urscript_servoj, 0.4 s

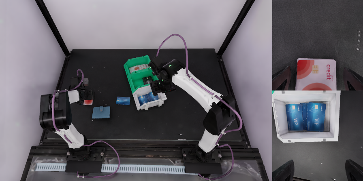R joints 38 100 95 -74 4 21, 292 -93 192, 18 5 -98, 29 -96 1, 63. L joints 10 97 42 -4 4 3, 365 353 23, 52 1 -85, 9 -100 4, 66. Camera -170 11 970, 51 3 -86, 2 -100 -2
servoj([0.6616, 1.7514, 1.6572, -1.2939, 0.0680, 0.3594]) # right
rq_move(69) # right
servoj([0.1788, 1.6986, 0.7349, -0.0618, 0.0720, 0.0530]) # left
rq_move(62) # left

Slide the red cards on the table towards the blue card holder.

servoj([0.6618, 1.7567, 1.6573, -1.2907, 0.0703, 0.3595]) # right
rq_move(66) # right
servoj([0.1845, 1.7318, 0.7172, -0.0122, 0.0795, 0.0656]) # left
